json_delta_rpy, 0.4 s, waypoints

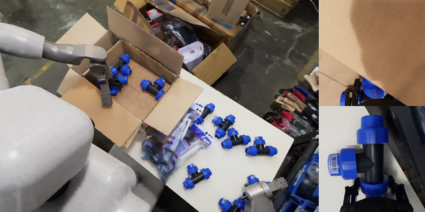R 269 -592 33, 7 -31 -95, -62 -76 20, 56. L 351 234 182, 1 0 -100, -62 78 0, 63. Camera 108 -176 1058, 30 18 -94, 50 -86 0

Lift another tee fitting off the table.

{"right": {"position": {"x": -1.0, "y": -0.2, "z": -0.2}, "rotation": {"roll": 0.7, "pitch": -0.3, "yaw": -0.6}, "grip": 0.21}, "left": {"position": {"x": -0.7, "y": 0.8, "z": -0.4}, "rotation": {"roll": 0.0, "pitch": 0.1, "yaw": 0.3}}}
